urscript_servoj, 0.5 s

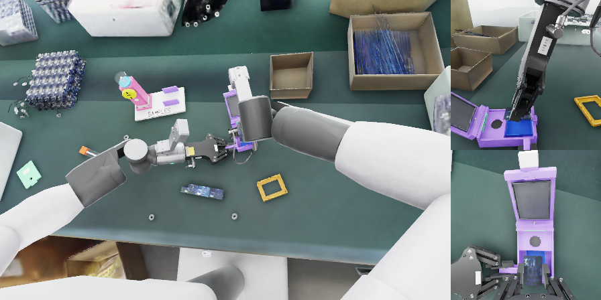R joints 79 46 -106 -100 131 28 -43, 440 -112 58, 27 21 -94, 21 -96 -16, 26. L joints -31 31 69 -75 -33 -3 -28, 415 -67 16, 24 -88 -41, -97 -26 0, 10. Camera 152 -204 737, 33 19 -92, 6 -98 -18
servoj([1.3875, 0.7963, -1.8576, -1.7439, 2.2922, 0.4853, -0.7430]) # right
rq_move(162) # right
servoj([-0.5486, 0.5335, 1.2062, -1.3148, -0.5716, -0.0494, -0.4954]) # left
rq_move(219) # left

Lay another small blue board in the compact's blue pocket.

servoj([1.3473, 0.7780, -1.8434, -1.7011, 2.2658, 0.5055, -0.7196]) # right
rq_move(202) # right
rq_move(255) # left
